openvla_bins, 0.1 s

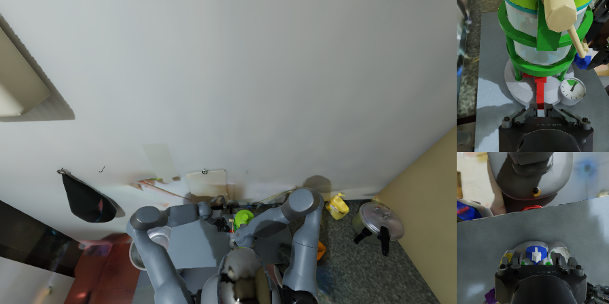R 83 582 1079, 2 58 82, -99 -10 9, 55. L 8 535 1181, 54 65 53, -15 70 -70, 14. Camera 1313, -1 -70 -72

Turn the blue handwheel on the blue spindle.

128 129 129 128 128 128 139 128 128 128 128 128 128 26
